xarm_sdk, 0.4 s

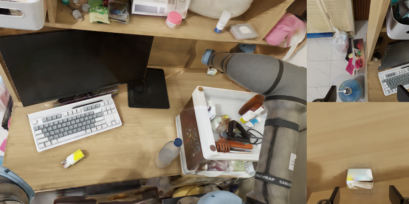R 778 -741 80, 36 -8 -93, 20 98 0, 75. L 373 368 627, 49 2 -87, 2 -100 -1, 88. Camera -7 10 947, 51 -29 -81, -16 -96 24
right.set_servo_cartesian([778.1, -740.7, 80.4, -179.8, 21.6, 168.7])
right.set_gripper_position(725)
left.set_servo_cartesian([372.5, 368.3, 626.5, -179.4, -29.2, 0.7])
left.set_gripper_position(850)

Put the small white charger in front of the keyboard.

right.set_servo_cartesian([780.0, -747.3, 79.1, -180.1, 22.0, 168.7])
right.set_gripper_position(728)
